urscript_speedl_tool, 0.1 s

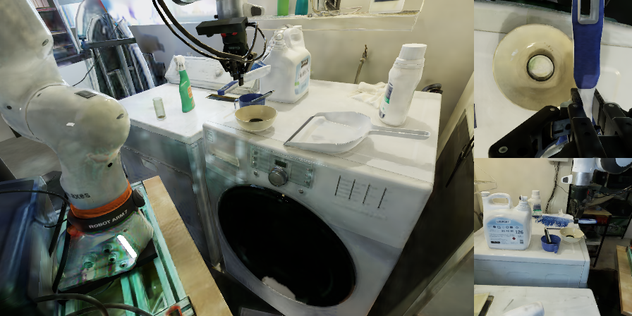R -10 209 752, 2 100 -6, -85 5 52, 16. Camera 357, -4 56 83, 100 7 0

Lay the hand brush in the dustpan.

speedl(in_tool([0.029, -0.143, 0.004, 0.05, 0.00, 0.09]), a=5)
rq_move(255)
